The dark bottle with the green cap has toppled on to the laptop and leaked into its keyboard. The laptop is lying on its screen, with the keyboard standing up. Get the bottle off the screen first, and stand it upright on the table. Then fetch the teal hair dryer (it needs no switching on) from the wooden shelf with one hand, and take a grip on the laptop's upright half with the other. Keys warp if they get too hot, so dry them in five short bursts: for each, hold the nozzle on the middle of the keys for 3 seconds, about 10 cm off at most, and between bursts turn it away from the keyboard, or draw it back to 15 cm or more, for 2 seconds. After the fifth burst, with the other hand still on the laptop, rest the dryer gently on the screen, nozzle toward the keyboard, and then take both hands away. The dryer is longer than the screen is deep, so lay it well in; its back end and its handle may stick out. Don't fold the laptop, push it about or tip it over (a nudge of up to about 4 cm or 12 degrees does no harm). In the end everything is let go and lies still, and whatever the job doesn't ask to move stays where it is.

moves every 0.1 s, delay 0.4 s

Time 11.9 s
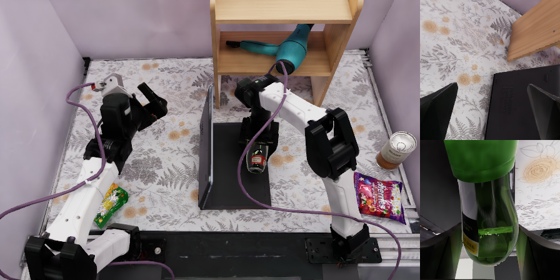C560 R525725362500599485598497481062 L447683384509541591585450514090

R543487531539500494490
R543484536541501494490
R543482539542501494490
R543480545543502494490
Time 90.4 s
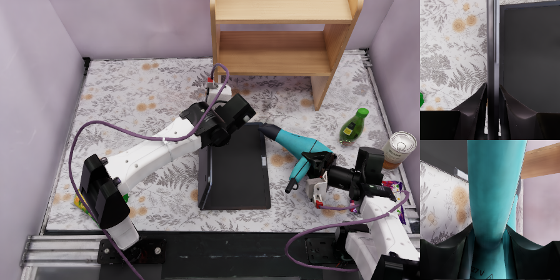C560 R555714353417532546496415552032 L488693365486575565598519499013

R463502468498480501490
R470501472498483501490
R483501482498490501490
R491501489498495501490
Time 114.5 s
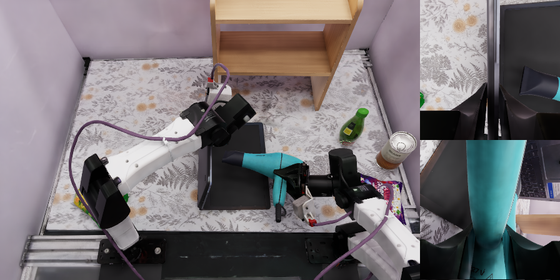C560 R534715338406532513478415547032 L487693365486574565598519499013

R543501532500523500490
R545501530500523499490
R539502522499519499490
R532502517499516499490
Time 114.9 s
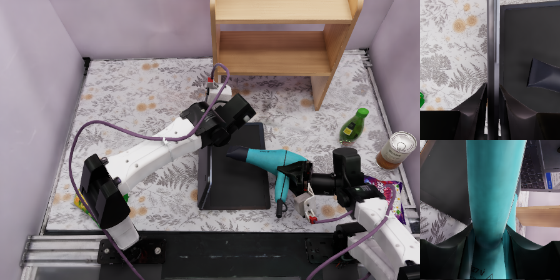C560 R540714344408531524484415549032 L487693365486574565598519499013

R519504509499509499490
R510505503498505500490
R505506501498502500490
R504506500
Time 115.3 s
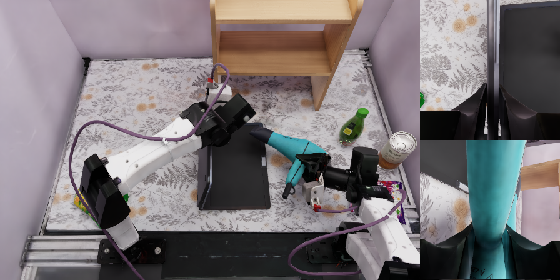C560 R553713352416531544495414551032 L487693365486574565598519499013

R503506500
R503505500
R502505500
R502504499
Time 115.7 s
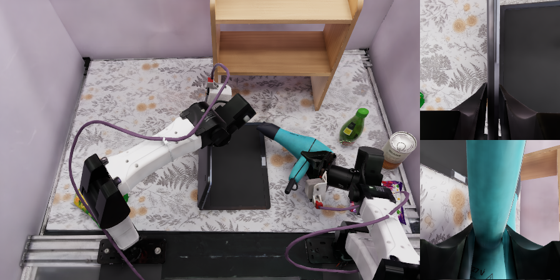C560 R555713353417531547497414551032 L487693365486574565598519499013

R501503499
R500502499
R499502498
R499502498
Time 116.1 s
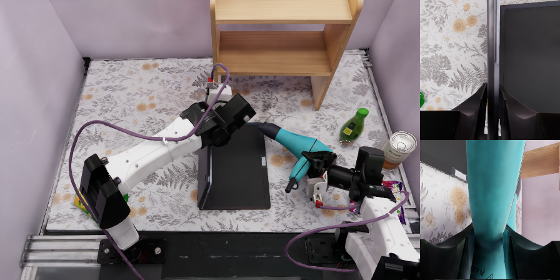C560 R555714353417531547497415552032 L487693365486574565598519499013

R499502498
R499502498
R499502498
R499502498
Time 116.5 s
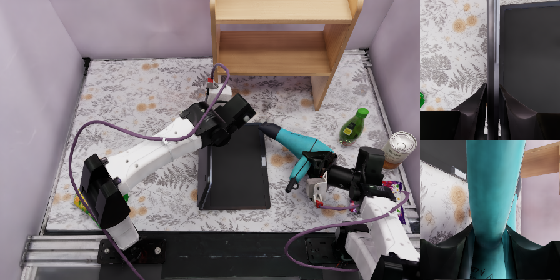C560 R556714353418531547497414552032 L487693365486574565598519499013

R499502498
R499502498
R499502499
R499502499
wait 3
R492501495499497500490
R484501492500493500490
R471502483499486500490
R461503477499481500490
R458503471499479500490
R457503468499478500490
R467502472499482500490
R474502477499485500490
R487501488499492500490
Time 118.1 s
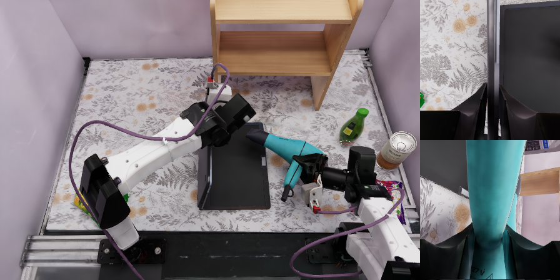C560 R544714347410531531487414550032 L487693365486574565598519499013

R494501495499497500490
R498501499
hold
hold
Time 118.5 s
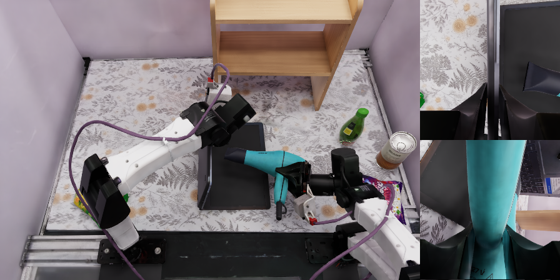C560 R535714339406531515479414547032 L487693365486574565598519499013

hold
hold
hold
hold
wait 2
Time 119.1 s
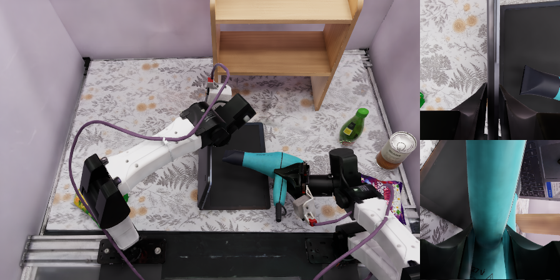C560 R535714339406531513478415547032 L487693365486574565598519499013

hold
hold
hold
hold
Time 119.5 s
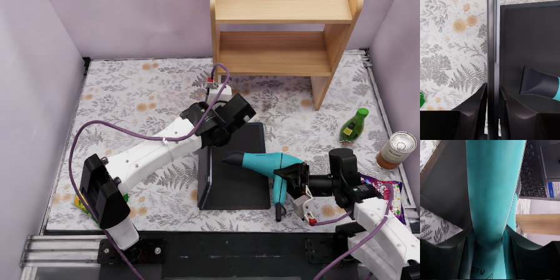C560 R535714339406532513478415548032 L487693365486574565598519499013

hold
hold
hold
hold
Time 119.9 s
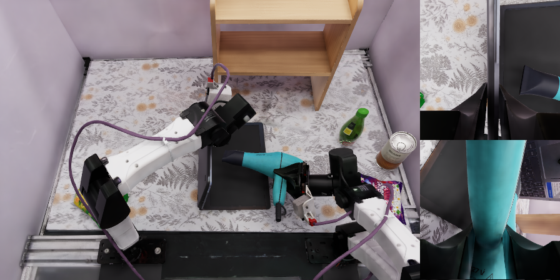C560 R534714339406531513478415548032 L487693365486574565598519499013

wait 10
R497503507504501498490
R494505514508501497490
R490509525515503495490
R489510535520506494490
R488509545526508493490
R487504552531510493490
R487499558535511493490
R487493559538511494490
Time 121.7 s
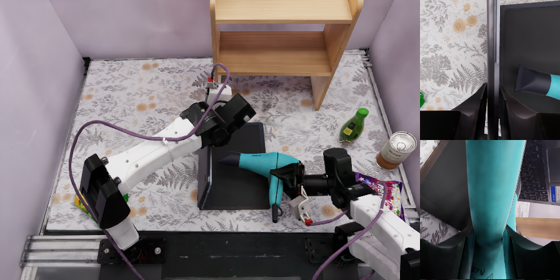C560 R532718340407534512474414544032 L487693365486574565598519499013

R493489550532510496490
R496489546528511497490
R497490542524511497490
R496489537522510498490
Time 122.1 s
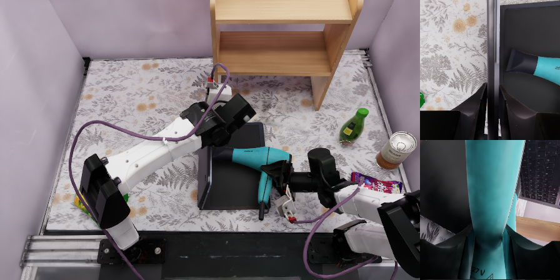C560 R527726349410539519467410529032 L487693365486574565598519499013

R496491533518509498490
R498493529514509499490
R499493526512508499490
R500495523510508500490
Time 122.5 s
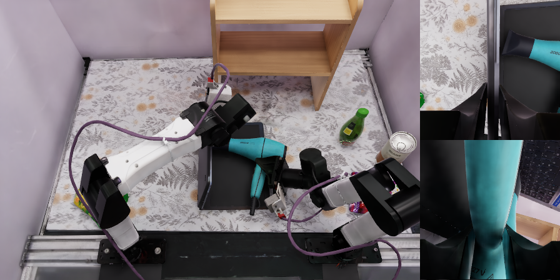C560 R524729357412538528464408513032 L487693365486574565598519499013

R501497520508508500490
R501499518506508500490
R502499517504508500490
R502501516503508499490
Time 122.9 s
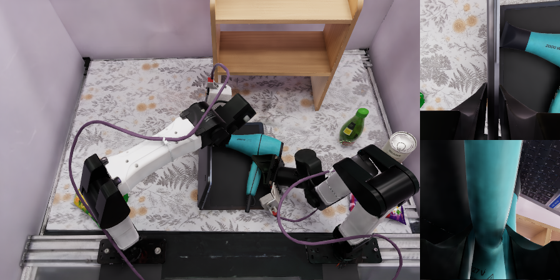C560 R521730360413536533463407504032 L487693365486574565598519499013

R502503515502508499490
R502503515502508499490
R503503514501508499490
R504502513500507499490
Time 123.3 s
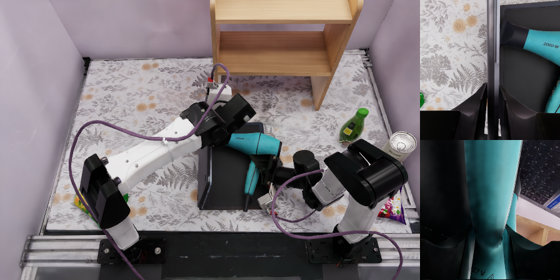C560 R520731361413534534464407500032 L487693365486574565598519499013

R505502513499507499490
R505502513499507499490
R505502513499507499490
R505502512499507499490
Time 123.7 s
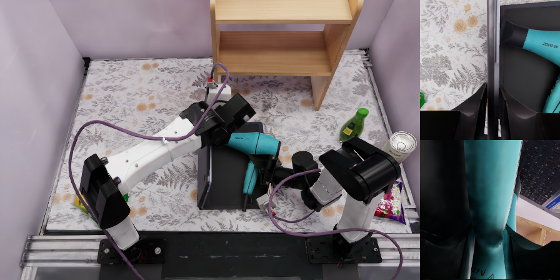C560 R520731362413533535464407498032 L487693365485574565598520500013

R505502511499507499490 L502501499
R505502508499506499490 L502501499
R504502503499503499490 L502501499
R503502500
R502502499
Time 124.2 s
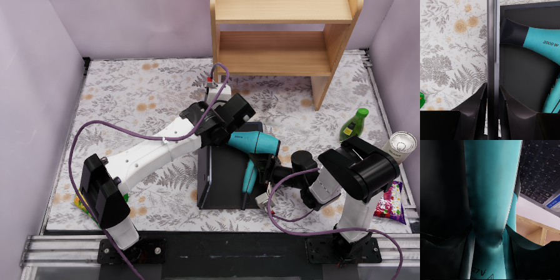C560 R520731363413533537464407499032 L487693365485574566598520500013

R502502499
R501502498
R501502498
R501502498
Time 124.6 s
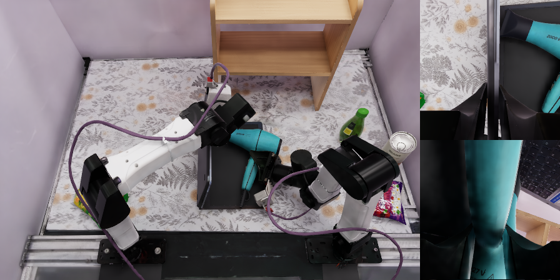C560 R520731365415533540464407500032 L487693365485574566598520500013

R501502498
R501502498
R501502498
R500502498
R500502498499500499508
R500501498
R501501498499500500514
R501501499499500500505
R501502499
R500502498499500500495
R500502498
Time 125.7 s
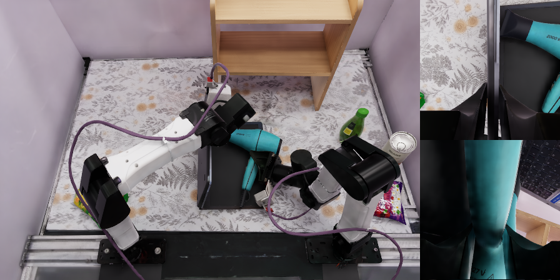C560 R520731365415534540463407501034 L487693365485574565598520500013

R500502498
R500502498
R500502498499500500506
R500502498499500500506
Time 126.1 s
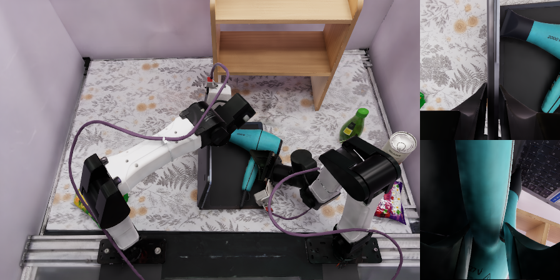C560 R521731365415534541463407500038 L487693365485574565598520500013

R501502499499500500505
R501502499
R501503499
R500503498
R500503499499500500506
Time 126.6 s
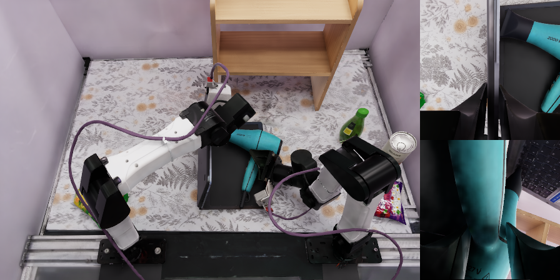C560 R521731365415534541463407500043 L487693365485574565598520500013

R500503499499500500506
R500502499
R501504499
R501505499
R501504499
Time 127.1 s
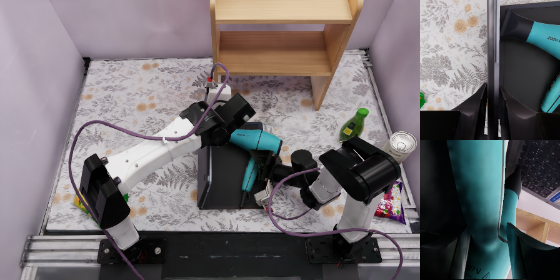C560 R521730365415533541464407500048 L487693365485574565598520500013

R500504499
R500504499
R501504499
R501504499
R501504499
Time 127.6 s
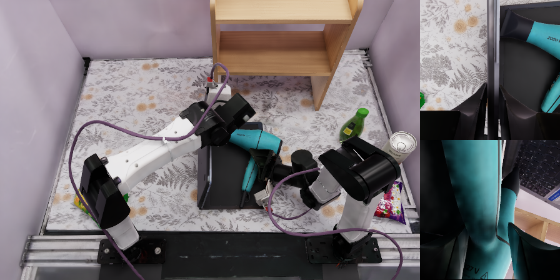C560 R521730365415533541464407500048 L487693365485574565598520500013

R500504499
R501504499
R501504499
R501504499
R500504499
R500504498
R500504499
R501504499
R503503498
R505503497
R509502494
R513501491
R520499488499499498506
R522497486499499499506
R523488486497499501507 L500500500500500500540
R521478487496500505500 L500500500500500500540
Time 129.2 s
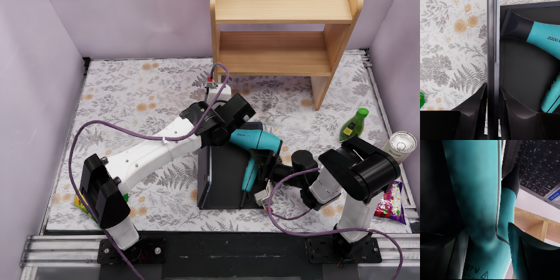C560 R522730364415532541464407500048 L487693365485574565598520500013

R520468487491501508500 L499501499500500500540
R519464487487502510500 L493507494497500504511
R516469486483503510500 L490510492496501505507
R514479485480502509500 L490510492496500505500
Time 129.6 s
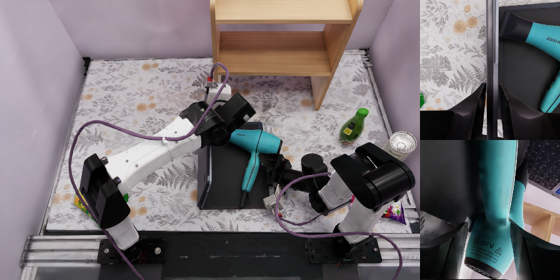C560 R530730360417536542463407506056 L489691367488573568599516500050

R507493488482500506500 L491503490496500505500
R502498493486499504500 L494494489497500504500
R498497497492498503500 L499481487498500503500
R497492500497498503500 L504471488
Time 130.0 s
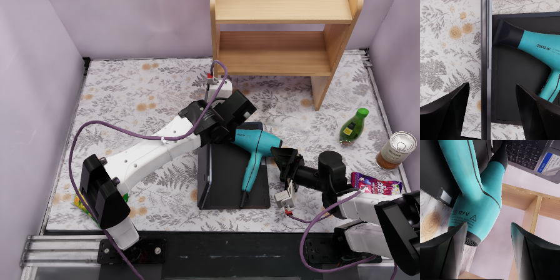C560 R536718358416531545472405512056 L489691367488572568599516500060

R496485504501499504500 L505474490
R496482505503499504500 L502483491
R497483506504499504500 L500492492497499504500
R498487504503499503500 L502492493497499503500
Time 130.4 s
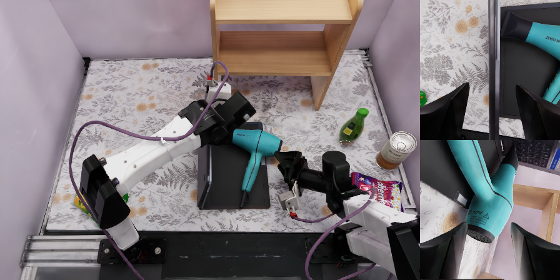C560 R538722355416537541472408526056 L488686364487573567598518499060

R499492502503499502500 L504492494498499502500
R499494501 L503495495
R499495501 L502497496498499502500
R500497501 L503498496498499502500
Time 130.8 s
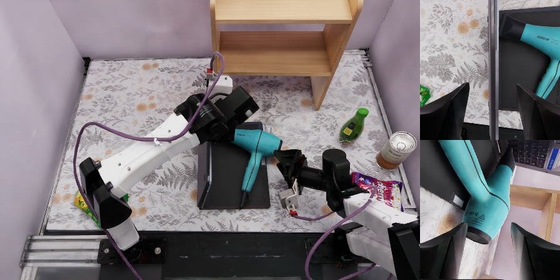C560 R537719356415535540474407526056 L489680362488573567598517499060

L504497497
L505496496
L504497497
R501503500 L503499498
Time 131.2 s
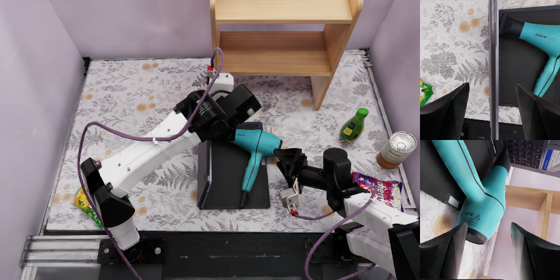C560 R537718356414533540476406524056 L489677361487573567598518499060

R501503500 L503502499
R501503499 L503504500
R501503499 L504504500
R501503499 L504504500
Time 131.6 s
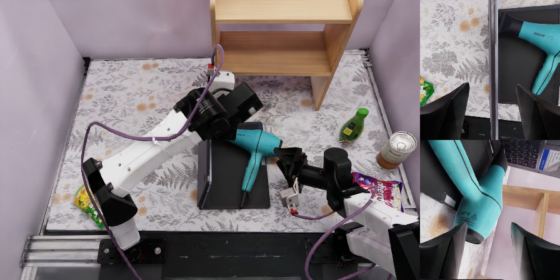C560 R537717356414532541476406523056 L489674360488573567598517499060

R501503499 L504504501
R500503499 L504504501
R500503499 L502502500
R500503499
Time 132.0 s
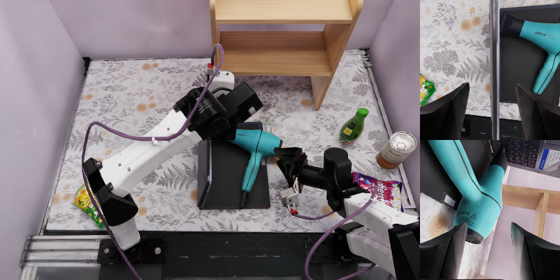C560 R537717356414532541476406523056 L489674359487574567598518499060

R500503499
R500502499
R500502499
hold
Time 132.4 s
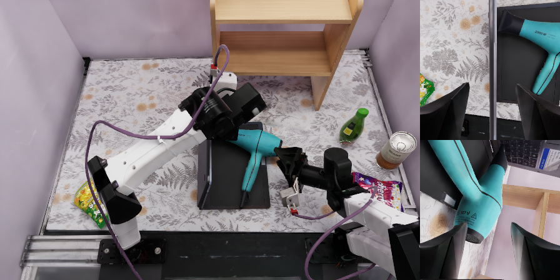C560 R537717356414532541476406523056 L490675359486574566598519499060

hold
hold
hold
hold
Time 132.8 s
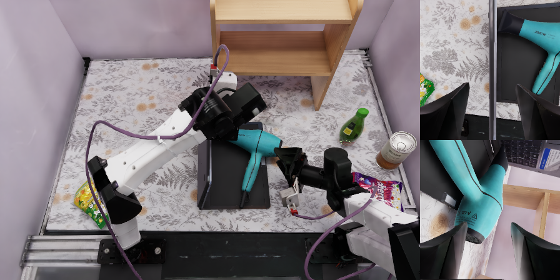C560 R537717356414532541476406523056 L490675359486574566598519500060

hold
hold
hold
hold
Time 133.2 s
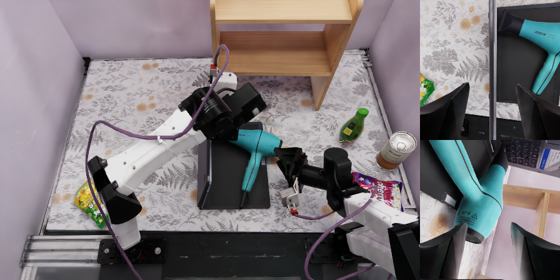C560 R537717356414532541476406523056 L490675359486574566598519500060

hold
hold
hold
hold
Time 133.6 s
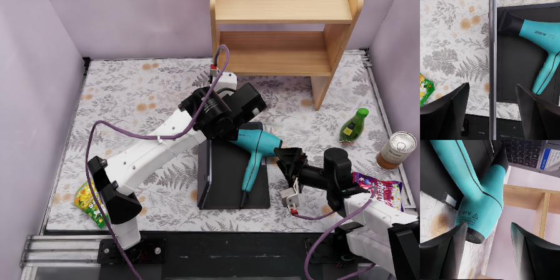C560 R537717356414532541476406523056 L490675359486574566598519500060

done
